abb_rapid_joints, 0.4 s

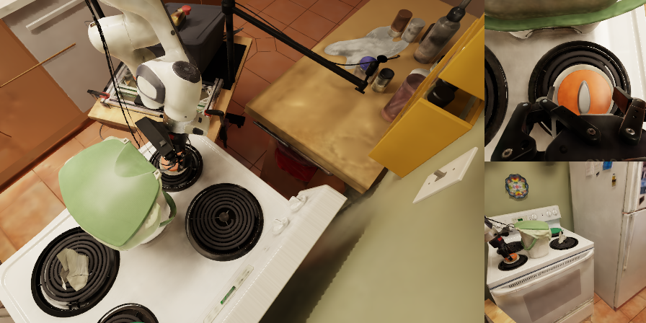R joints 32 -12 12 -152 -33 142 -77, 249 -350 42, -22 -32 -92, -83 56 1, 88. Camera 572 -672 826, -11 44 -89, 97 26 1
MoveAbsJ [32.1,-12.5,11.6,-152.3,-32.8,142.0,-76.9], vmax, fine, tool0;
g_MoveTo 88.2;

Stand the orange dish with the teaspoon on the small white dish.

MoveAbsJ [36.6,-21.5,12.0,-150.1,-24.1,131.2,-83.0], vmax, fine, tool0;
